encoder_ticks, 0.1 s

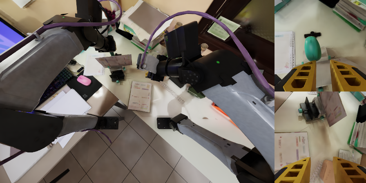R joints 28 67 64 -47 -12 -52, 264 -54 232, 45 47 -76, 89 -22 40, 31. L joints -13 91 82 -42 -6 -12, 418 151 221, 63 -4 -78, 0 -100 5, 19. Camera 51 -2 561, 29 0 -96, 0 -100 0
2362,2812,2776,1509,1912,1460,31,1900,3089,2982,1567,1983,1915,19

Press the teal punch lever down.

2362,2812,2776,1509,1912,1460,30,1914,3130,3093,1356,2006,1889,18
